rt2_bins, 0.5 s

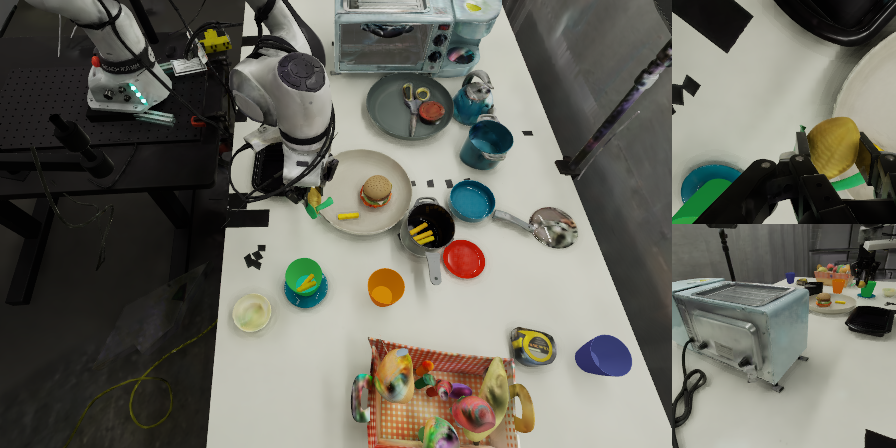R 445 -422 118, -1 0 -100, 81 58 -1, 38. Camera 460 -863 844, 4 45 -89, 100 -8 1

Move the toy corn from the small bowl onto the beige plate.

0 160 175 119 128 127 167 255
